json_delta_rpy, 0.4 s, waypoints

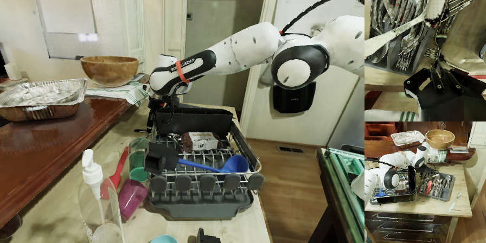R 835 -36 15, 21 13 -97, -41 91 3, 13. Camera 382 615 452, 36 -82 -45, -91 -42 4

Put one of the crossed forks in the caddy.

{"arm": {"position": {"x": 27.5, "y": 11.7, "z": 28.5}, "rotation": {"roll": 2.4, "pitch": -7.6, "yaw": -0.9}, "grip": 0.00}}
